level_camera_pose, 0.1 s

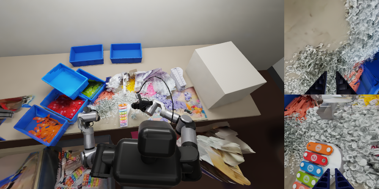R -65 1177 534, -60 66 45, 79 42 45, 10. L -391 1181 426, -15 93 34, -85 -30 44, 16. Camera 1284, 2 88 48, 100 -2 0
R484794384440566545579542545010 L402795356485593534415470544016

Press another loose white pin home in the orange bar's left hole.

R481795384438563547576535554000 L397796354487595530407477530016
